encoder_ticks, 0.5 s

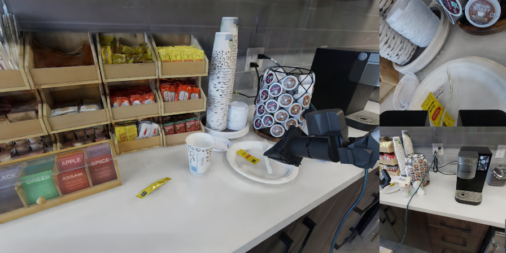R joints 11 115 56 31 15 53, 508 88 45, 89 -9 -45, -39 -67 -64, 3. Camera 180 538 400, 79 -40 -46, -44 -90 2
2173,3358,2686,2402,2218,2652,3

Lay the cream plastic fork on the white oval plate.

2172,3406,2678,2453,2217,2665,1
